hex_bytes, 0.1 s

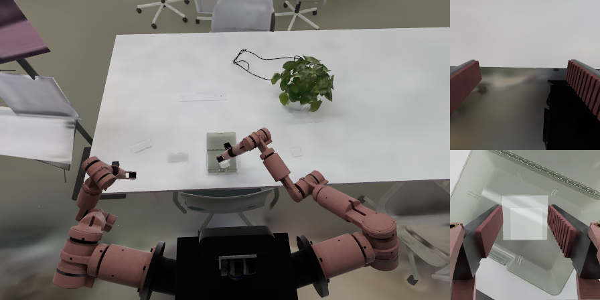R 6 1178 628, -28 91 30, 87 11 49, 47. L -442 1095 477, -3 96 26, 100 2 7, 81. Camera 1236, 1 87 50, 100 -1 0

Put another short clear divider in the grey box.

7DF80786A80080080077B800800800800800800000
